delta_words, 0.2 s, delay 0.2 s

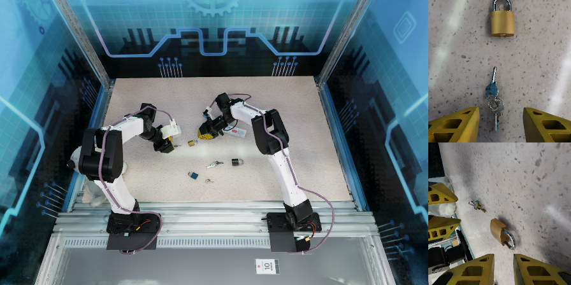R -67 914 568, -80 51 -32, 50 86 13, 12. L -200 905 520, 45 88 12, 34 -5 -94, 34. Camera 946, -1 86 51, 100 1 0

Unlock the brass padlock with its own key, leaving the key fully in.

R up 18 away 2 tipaway 1 tipleft 2 close 1 L right 3 up 9 away 3 tipaway 2 cw 1 tipright 1 open 1
